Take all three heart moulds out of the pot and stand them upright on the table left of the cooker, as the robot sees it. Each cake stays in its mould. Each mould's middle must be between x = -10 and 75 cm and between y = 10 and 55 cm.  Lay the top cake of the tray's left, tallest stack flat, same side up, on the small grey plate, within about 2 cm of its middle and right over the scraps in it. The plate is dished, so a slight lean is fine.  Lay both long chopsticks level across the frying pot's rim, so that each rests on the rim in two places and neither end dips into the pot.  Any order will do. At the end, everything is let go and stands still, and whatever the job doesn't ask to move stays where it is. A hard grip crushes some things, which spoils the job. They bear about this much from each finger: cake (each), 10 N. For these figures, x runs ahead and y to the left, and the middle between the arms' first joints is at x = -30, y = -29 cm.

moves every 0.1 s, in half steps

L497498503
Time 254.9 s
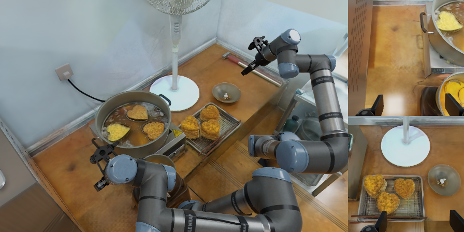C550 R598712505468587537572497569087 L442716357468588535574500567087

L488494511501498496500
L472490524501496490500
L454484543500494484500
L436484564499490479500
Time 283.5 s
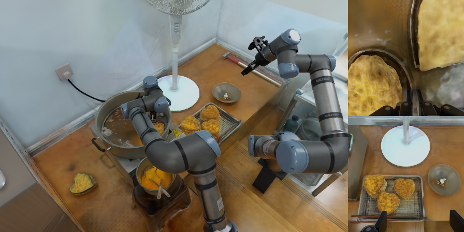C550 R598712505468587537572497569087 L472787479500600499504501600006

hold
hold
hold
L500482500
L500466500
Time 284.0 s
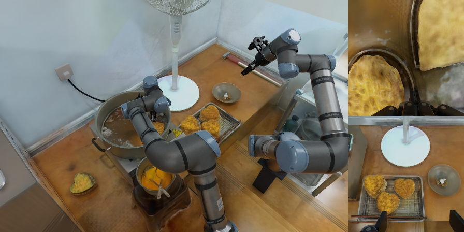C550 R598712505468587537572497569087 L472787479500600499504501600003

L500430500
L500398500
L500370500
L500354500
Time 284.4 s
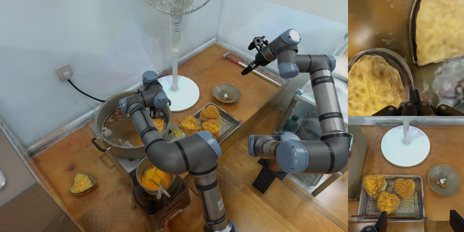C550 R598712505468587537572497569087 L472777479501600499504501600003

L500344500
L500340500
L500336500
L500336500
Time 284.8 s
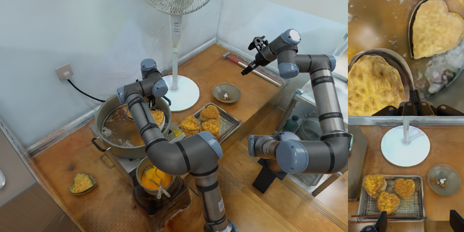C550 R598712505468587537572497569087 L472758479501600499504501600003

L501374498
L501414498
L501454498
L500478500
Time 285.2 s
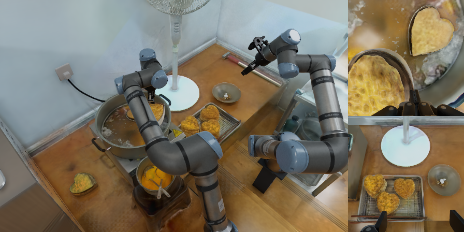C550 R598712505468587537572497569087 L472746479500600499504501600003

L500490500
L500496500
hold
hold
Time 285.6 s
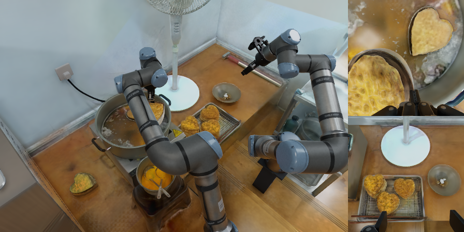C550 R598712505468587537572497569087 L472745479500600499504501600003

hold
hold
hold
hold
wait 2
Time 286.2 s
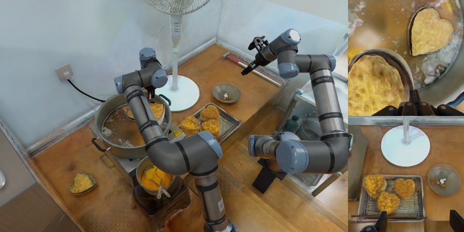C550 R598712505468587537572497569087 L472745479500600499504501600003

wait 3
L485498490
L444498467502502501497
L385500425502504501497
L322504373500508500497
L272508315500512500497
